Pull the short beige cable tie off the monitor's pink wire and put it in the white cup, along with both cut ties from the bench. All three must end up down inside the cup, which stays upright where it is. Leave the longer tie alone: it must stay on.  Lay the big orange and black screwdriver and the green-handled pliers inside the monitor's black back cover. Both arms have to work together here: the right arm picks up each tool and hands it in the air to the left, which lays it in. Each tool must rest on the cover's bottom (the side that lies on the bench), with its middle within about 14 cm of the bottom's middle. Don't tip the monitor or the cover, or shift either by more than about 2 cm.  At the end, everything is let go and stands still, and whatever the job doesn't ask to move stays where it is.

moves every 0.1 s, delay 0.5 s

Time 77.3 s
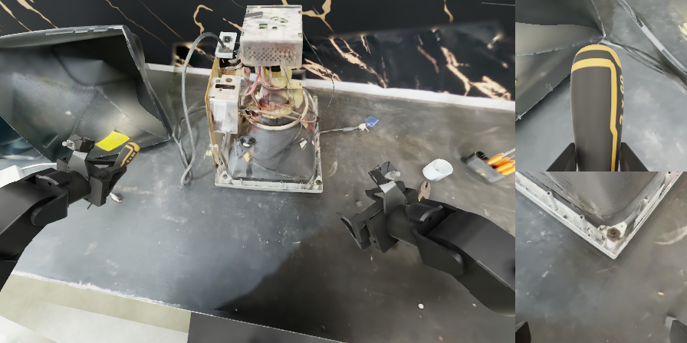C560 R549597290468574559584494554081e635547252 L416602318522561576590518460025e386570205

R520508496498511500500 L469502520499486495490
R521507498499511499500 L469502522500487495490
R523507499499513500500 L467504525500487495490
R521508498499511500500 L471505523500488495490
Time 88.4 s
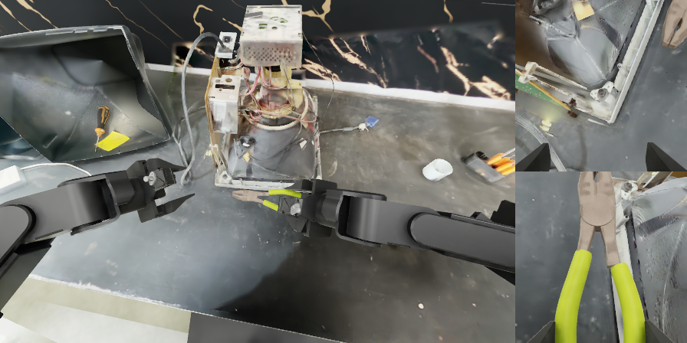C560 R512602295440568542512456589050e619565264 L464594301562560551531541414056e384570219

R484485494502495501490 L524497489502509501500
R486486494501496502490 L517497494502506500500
R490488492 L509499498502503500500
R492487494 L506500500
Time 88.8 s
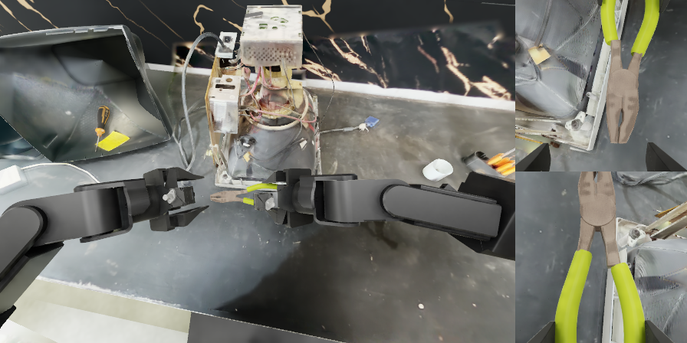C560 R503600296437570534497454589050e611564275 L473593295565562543516545412056e384572224

R490486492501498503490 L506500500
R491487492501499503490 L506500500
R492488493 L506500500
R492488493 L505500500
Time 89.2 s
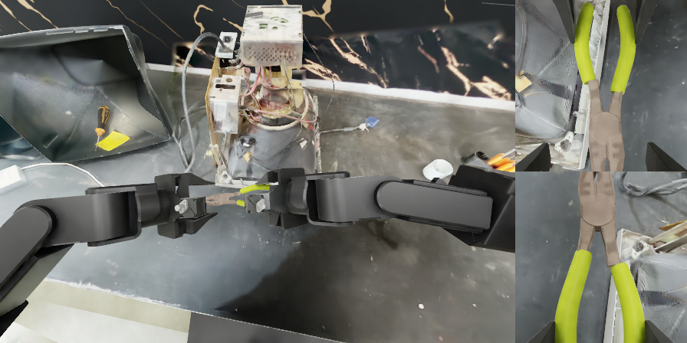C560 R499598295437571532493454588050e608564279 L478592291567563539508546412056e386573227

R492488493 L504500500
R493489495
R494491496
R495492498
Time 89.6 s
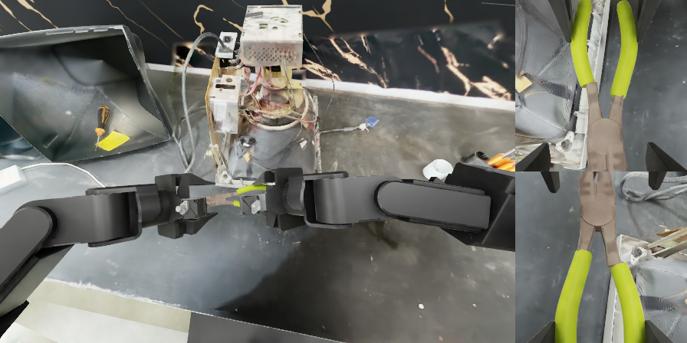C560 R498595294437571533493454588050e606564280 L478592291567563539507547412056e386573227

R497493498
R497493499
R497493499
R497494499
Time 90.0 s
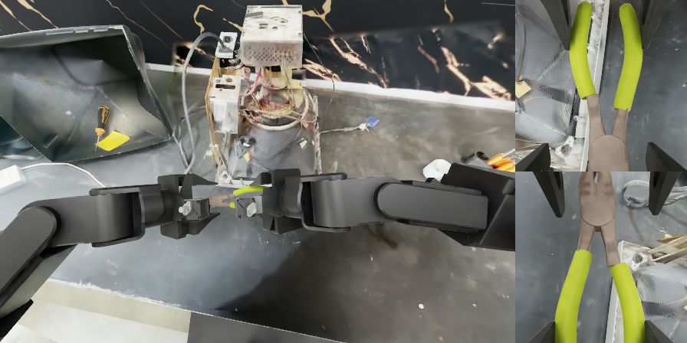C560 R496593292437571532493454588050e604565280 L479592291568563539507547412056e387574227

R497495499
R498497499
R499498500
hold
hold
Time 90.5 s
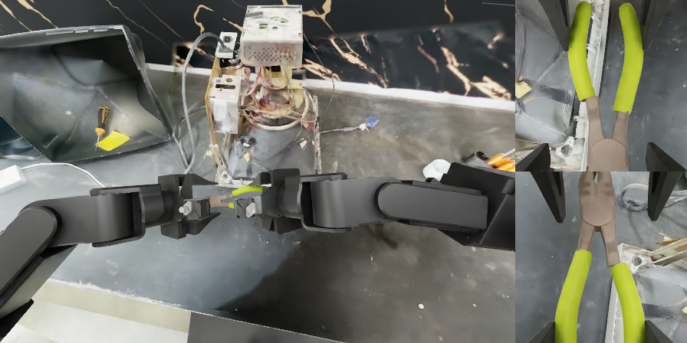C560 R496593292437570532493453588050e604565281 L479592291568563539507547412056e387574227

hold
hold
L500501499500500500460
L501502497500500500460
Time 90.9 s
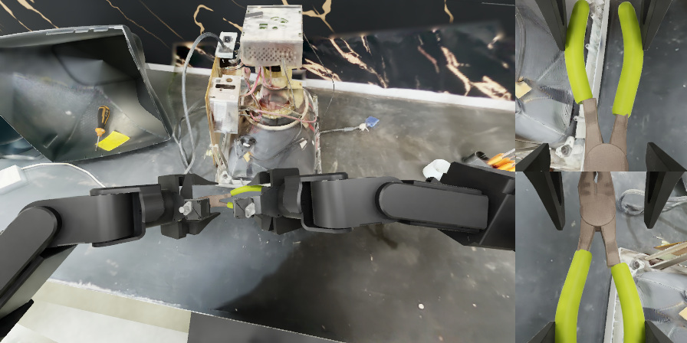C560 R495592292436570532493453588050e604565281 L479592291568562539507547412056e387574227

L501501497500500500460
R500501498 L501500498500500500477
R500502497 L500500498500500500477
R500502498 L501500498499500499477
R500501498 L501500498
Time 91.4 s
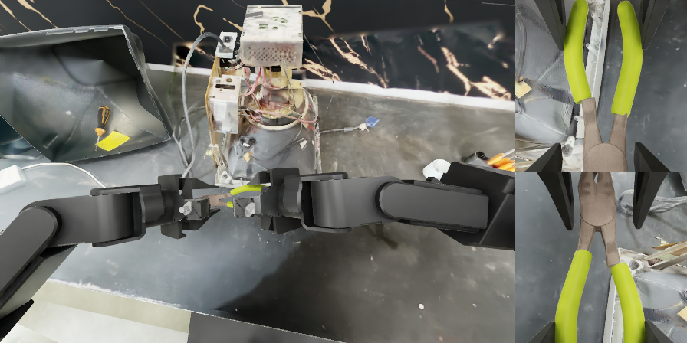C560 R495591292436569533494453588050e604565281 L479593291568563539507547412033e387574227

R500501498 L501500498
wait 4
R500500499500499500533 L500500499
R500500499500499500533 L499500499
R502498500499501500529 L497500500
